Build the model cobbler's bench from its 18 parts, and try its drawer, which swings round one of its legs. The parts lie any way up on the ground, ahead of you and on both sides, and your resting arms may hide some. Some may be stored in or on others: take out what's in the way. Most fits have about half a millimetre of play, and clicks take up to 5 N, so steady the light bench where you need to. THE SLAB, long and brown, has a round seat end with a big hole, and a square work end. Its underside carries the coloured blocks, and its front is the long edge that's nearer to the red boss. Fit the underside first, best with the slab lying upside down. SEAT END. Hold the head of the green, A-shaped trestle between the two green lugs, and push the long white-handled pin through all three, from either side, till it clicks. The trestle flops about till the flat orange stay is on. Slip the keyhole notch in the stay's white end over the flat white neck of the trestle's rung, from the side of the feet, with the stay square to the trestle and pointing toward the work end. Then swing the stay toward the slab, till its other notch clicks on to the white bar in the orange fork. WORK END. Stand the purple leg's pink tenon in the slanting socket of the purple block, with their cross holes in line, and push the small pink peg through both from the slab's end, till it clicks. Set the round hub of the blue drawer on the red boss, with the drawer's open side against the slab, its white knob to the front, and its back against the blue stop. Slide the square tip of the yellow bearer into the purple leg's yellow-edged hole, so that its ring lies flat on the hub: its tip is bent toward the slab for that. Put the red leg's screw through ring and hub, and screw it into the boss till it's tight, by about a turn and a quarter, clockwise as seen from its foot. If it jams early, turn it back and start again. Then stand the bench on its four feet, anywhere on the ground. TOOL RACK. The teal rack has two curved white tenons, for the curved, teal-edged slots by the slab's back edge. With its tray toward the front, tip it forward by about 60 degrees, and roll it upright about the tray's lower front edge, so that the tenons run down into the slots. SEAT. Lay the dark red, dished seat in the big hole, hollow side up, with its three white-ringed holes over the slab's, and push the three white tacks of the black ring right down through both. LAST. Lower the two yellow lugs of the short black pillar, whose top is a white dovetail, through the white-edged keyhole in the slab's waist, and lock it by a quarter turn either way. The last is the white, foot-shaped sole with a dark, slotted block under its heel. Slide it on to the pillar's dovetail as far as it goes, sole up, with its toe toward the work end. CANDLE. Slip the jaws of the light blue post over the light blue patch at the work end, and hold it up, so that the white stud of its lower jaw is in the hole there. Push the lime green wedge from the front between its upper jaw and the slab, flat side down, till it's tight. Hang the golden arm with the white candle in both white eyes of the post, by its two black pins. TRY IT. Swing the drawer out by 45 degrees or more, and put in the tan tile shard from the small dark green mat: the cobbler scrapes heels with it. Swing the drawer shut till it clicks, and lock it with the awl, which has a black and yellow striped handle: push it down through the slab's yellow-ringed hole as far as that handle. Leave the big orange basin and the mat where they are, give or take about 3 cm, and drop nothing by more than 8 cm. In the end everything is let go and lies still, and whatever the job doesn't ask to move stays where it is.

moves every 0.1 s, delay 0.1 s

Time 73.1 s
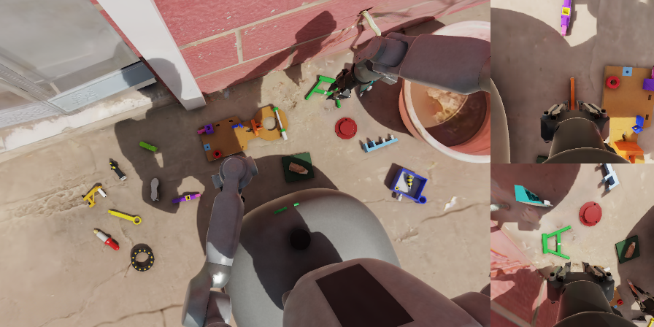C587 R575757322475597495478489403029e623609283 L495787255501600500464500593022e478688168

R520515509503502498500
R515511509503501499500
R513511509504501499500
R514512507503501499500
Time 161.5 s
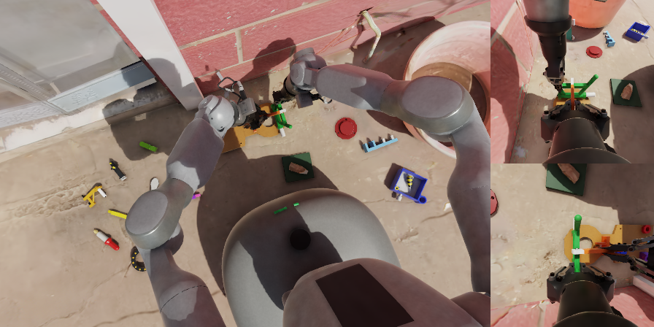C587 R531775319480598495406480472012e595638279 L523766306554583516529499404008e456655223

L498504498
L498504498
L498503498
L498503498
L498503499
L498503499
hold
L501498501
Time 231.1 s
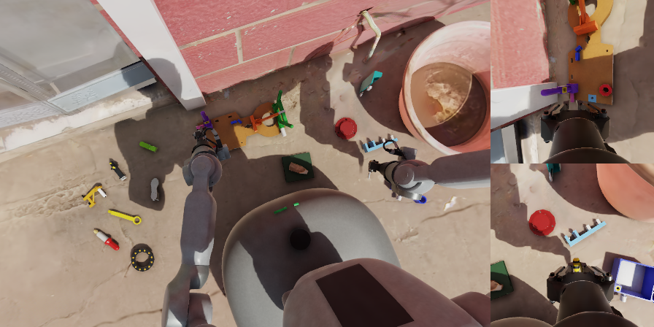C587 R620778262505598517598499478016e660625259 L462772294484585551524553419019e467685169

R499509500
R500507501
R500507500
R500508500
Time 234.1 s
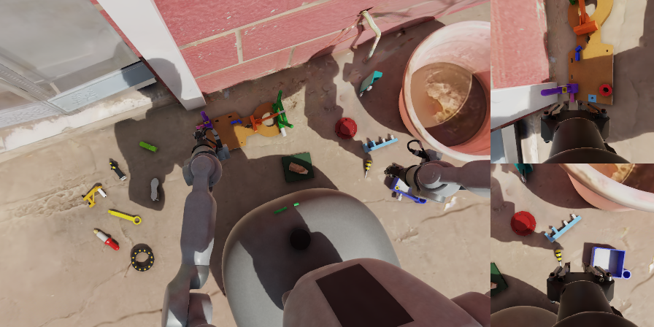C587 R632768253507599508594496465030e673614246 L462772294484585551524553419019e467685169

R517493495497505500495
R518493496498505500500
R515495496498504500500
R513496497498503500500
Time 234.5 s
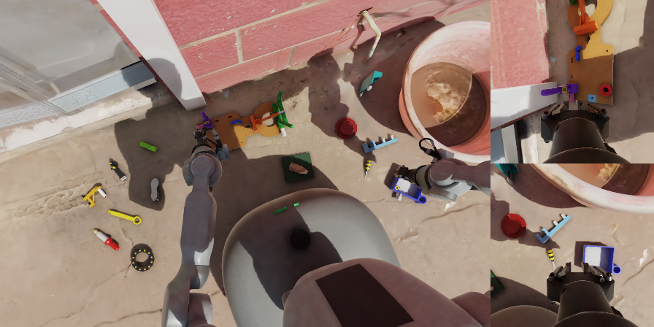C587 R638765250507600502591494459026e677611240 L462772294484585551524553419019e467685169

R511497498499503500500
R511497499
R509497499499502499500
R509497499498502499500
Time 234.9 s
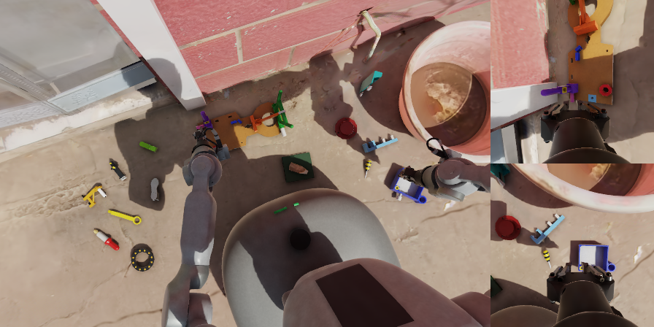C587 R642764249508600500590493457026e678609237 L462772294484585551524553419019e467685169

R508498499
R507499501
R504499501
R503500501
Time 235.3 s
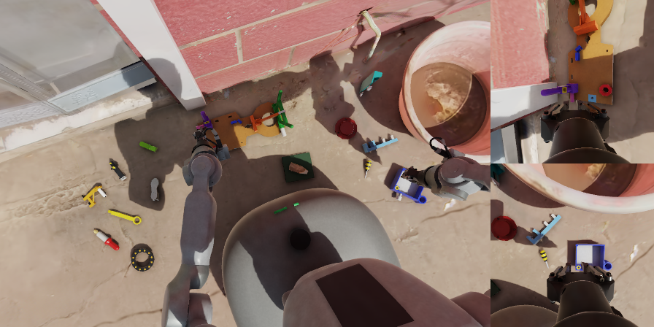C587 R643763248508600499590493456026e679609236 L462772294484585551524553419019e467685169

R503500501
R502500501
R502500501
R502500501
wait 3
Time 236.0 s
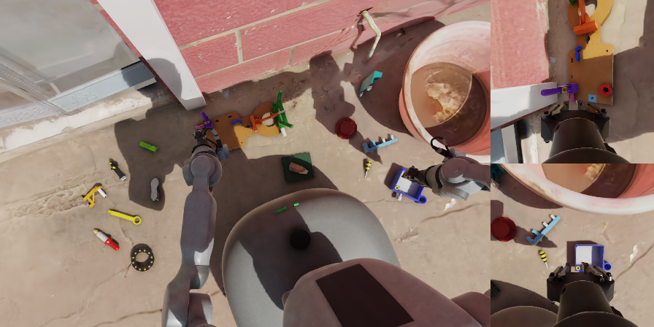C587 R644763249508600499589493456026e678610237 L462772294484585551524553419019e467685169

hold
R501515499500501500500
R502530499
R503524498
R502521499499499500500
R501526499
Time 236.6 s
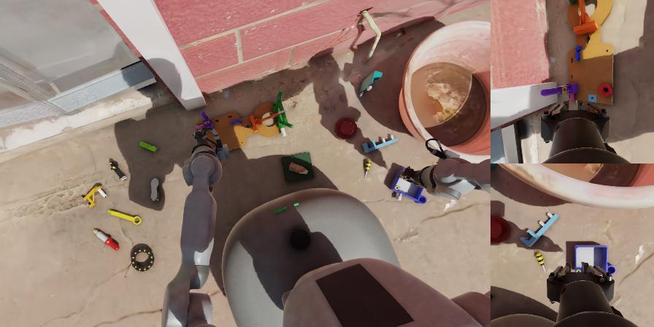C587 R644771249507600499589493455026e675613242 L462772294484585551524553419019e467685169

R502525499
R501520500e493517506
R500514500e497513500
R499510502
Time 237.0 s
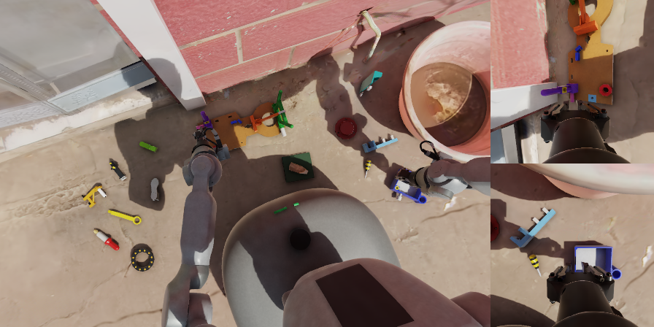C587 R646781247508600498589492455026e671620247 L462772294484585551524553419019e467685169

R497505502500500500474
R498502500499500500474
R498501500500500500484
hold
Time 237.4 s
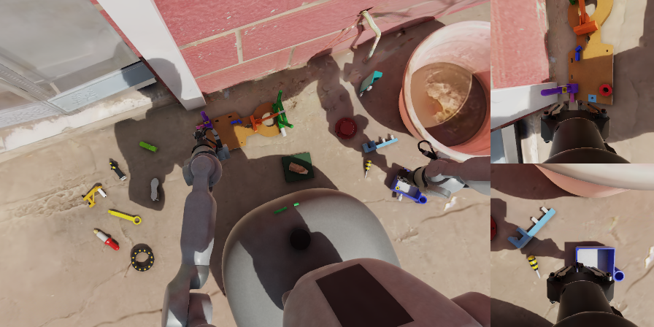C587 R645782248508600498589492455003e671621247 L462772294484585551524553419019e467685169

hold
hold
R499496500
R499491500
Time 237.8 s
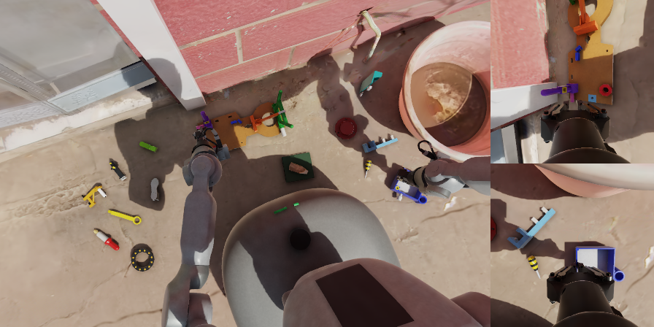C587 R645782248508600498589492455003e671621247 L462772294484585551524553419019e467685169

R499480499
R499471498
R499468497
R499468497
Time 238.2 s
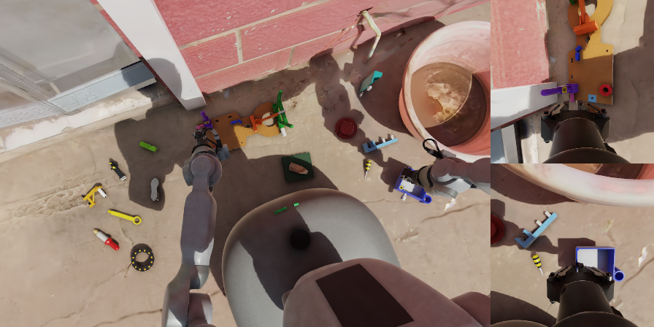C587 R645773249508600499589492456003e675615242 L462772294484585551524553419019e467685169

R498480497
R497493499
R498499499
hold
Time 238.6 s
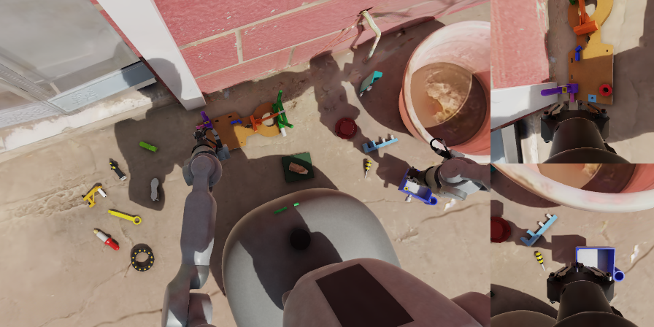C587 R645767248508600499589493455003e679610236 L462772294484585551524553419019e467685168

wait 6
R491490509500501504498 L507495496498500495500
R482481517501501508498 L514490491496500491500
R479477523503502509498 L514485491496499490500
R487485514502501506498 L509489494498499494500
R486484514502501506498 L509489494498500494505
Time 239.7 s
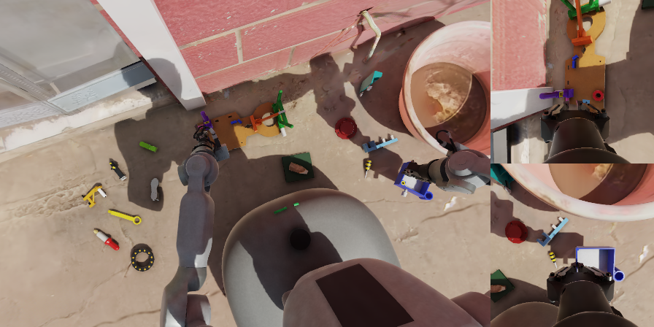C587 R638760254497600500589503454003e681607231 L467768291495589546530545416019e466684168

R481480517502501508498 L514489490495500491505
R477476522503502510498 L514485491495499490500
R486484515502501507498 L508488496498499493500
R487485514502501507498 L507489495498499493500
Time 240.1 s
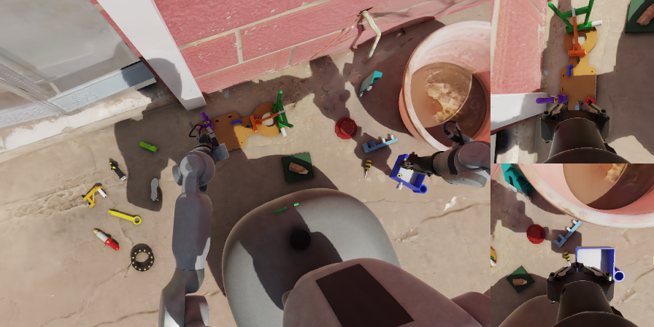C587 R631752261486599503587514453003e683604225 L473764287506591540536536414023e465684167

R481481516502501509498 L512488491496499491500
R478476520502502510498 L515486490496499490500
R486484514502501507498 L509490494498499494500
R485484514502501508498 L508490493497499494505
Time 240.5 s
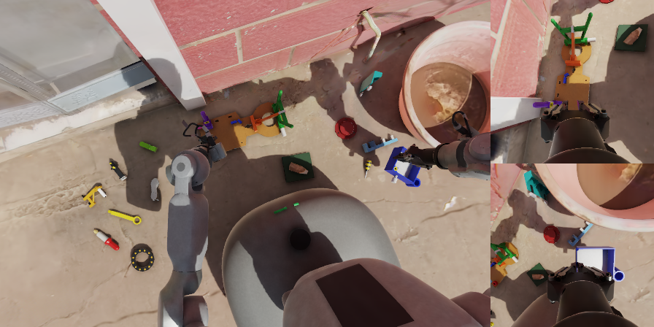C587 R624745266475597505585524453003e684603221 L478760283516592536540527412023e465684167

R480480514502501510498 L513488490495500490505
R478476520503502511498 L513485491496499489500
R488485512502502507498 L506490496498499494500
R487484511502501507498 L509490494497499494500e491496500
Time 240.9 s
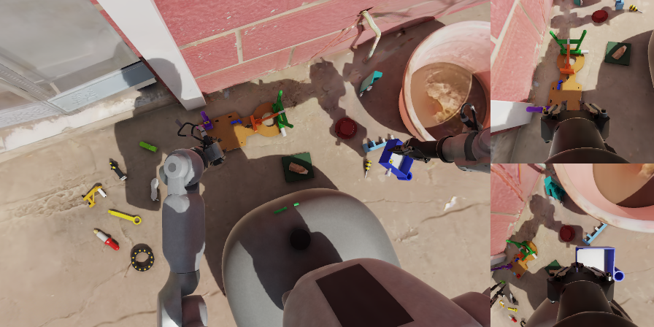C587 R616738272463592508580537453003e685602218 L484755280527591531543517411027e464684167

R481480512502501510498 L515488489495499490500e488495500
R476476517503502512498 L515485490496500490500
R477476515503502513498 L516485489495500489505
R477476514503502514498 L516484489495499488505
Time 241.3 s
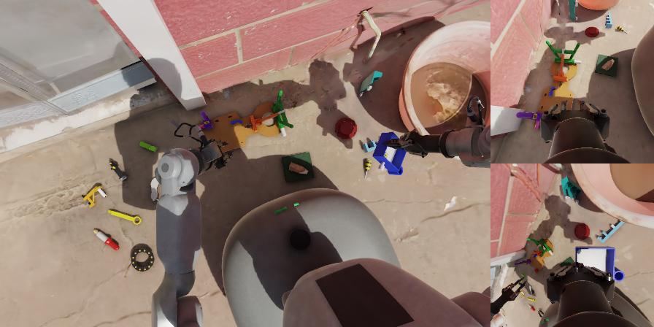C587 R607729276449585511573550453003e686602216 L490751275540588525545505411028e461682167

R482480512503502512498e499496502 L513486491496499490500e485493499
R481480510503502512498e499496503 L516486489495499489500e481491499
R476477510503501514498 L517485486494499488500
R480481508502501512498 L515488489495499490500
